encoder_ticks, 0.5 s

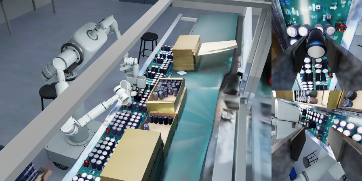R joints -9 50 47 -113 88 72 36, 391 -98 285, 0 75 -66, 30 -63 -71, 45. L joints -152 -96 155 -110 -21 128 13, 346 115 150, -2 7 -100, -100 -1 2, 34. Camera 928 -1468 1339, -29 77 -56, 94 35 0
1945,2620,2583,757,3047,2871,2456,45,313,954,3814,793,1806,3500,2201,34

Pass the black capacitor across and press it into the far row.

1944,2617,2584,759,3047,2870,2455,45,326,952,3885,843,1864,3555,2191,24
